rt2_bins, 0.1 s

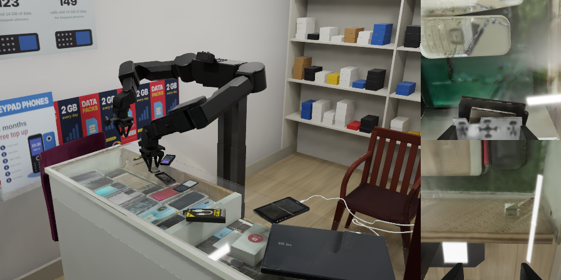R 440 -350 101, 0 0 -100, 1 -100 0, 35. L 495 -69 23, 1 1 -100, -99 15 -1, 37. Base. Camera 1605 1243 772, -71 -62 -34, -66 75 0

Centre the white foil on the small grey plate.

0 128 128 128 128 128 128 164 128 127 128 126 128 128 61 128 128 128
